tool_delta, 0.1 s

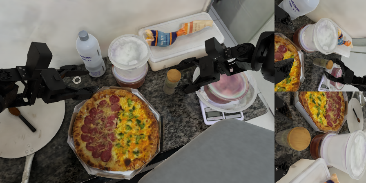R 148 658 351, -74 67 7, 9 -1 100, 76. L -145 545 289, 65 62 44, 57 -1 -82, 62. Camera 754, 0 91 41, 100 0 0

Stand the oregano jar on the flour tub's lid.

R498501504500500501501 L501504496500500500499
